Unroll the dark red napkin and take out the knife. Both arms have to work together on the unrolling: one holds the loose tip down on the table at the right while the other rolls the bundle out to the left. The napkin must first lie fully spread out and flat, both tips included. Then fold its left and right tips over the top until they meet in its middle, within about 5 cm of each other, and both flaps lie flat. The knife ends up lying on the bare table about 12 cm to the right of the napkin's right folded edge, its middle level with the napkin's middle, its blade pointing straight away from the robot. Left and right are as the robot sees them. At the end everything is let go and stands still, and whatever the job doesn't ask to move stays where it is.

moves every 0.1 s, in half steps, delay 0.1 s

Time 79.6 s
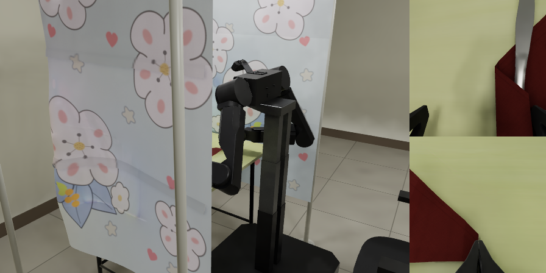C520 R529690745432556547557500582000e637661719 L430690616437573525556521580100e515644549

R512524500497502492500 L484488464
R514524498497502492500 L482494462
R514524500497502492500 L482500462
R514524498497502492500 L484510462
R514524500497502492500 L483514460
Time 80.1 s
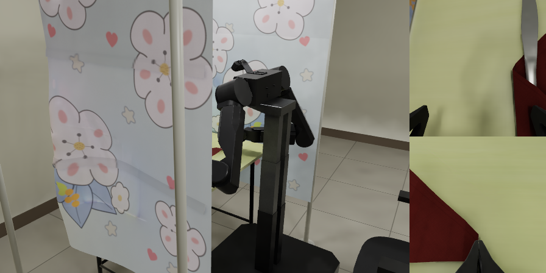C520 R529690745432556547557500582000e637661719 L427689611436573524556522580100e514641547

R512524498497502494500 L486512462
R512524500497502494500 L486506466
R514524500497502492500 L498482472
R514524500497502492500 L506460477
R514524500497502492500 L516460489
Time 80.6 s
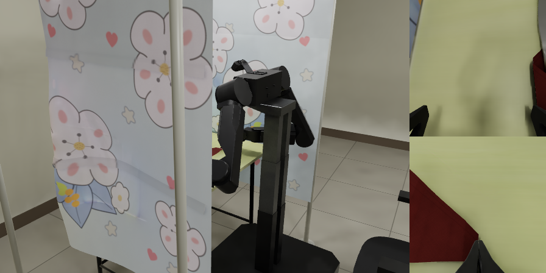C520 R529690745432556547557500582000e637661719 L427687606438575522555522581100e514639545

R514524500497502494500 L518472501
R514524500497502494500 L520488501
R514524500497502492500 L519494495
R514524498497502492500 L516494497
R514524498497502492500 L516496497
